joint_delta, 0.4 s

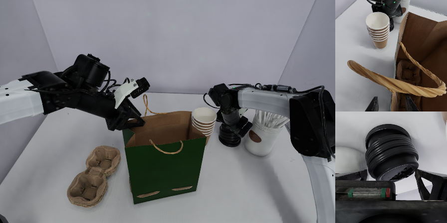R joints 26 128 101 -49 30 69, 468 -263 68, 39 -36 -85, 72 70 3, 88. L joints -38 85 76 -34 23 17, 288 91 264, 28 -72 -63, -92 -39 4, 32. Camera -149 14 676, 75 -1 -66, 2 -100 3

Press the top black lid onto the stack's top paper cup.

R503497489491484490487 L500500500500501500469
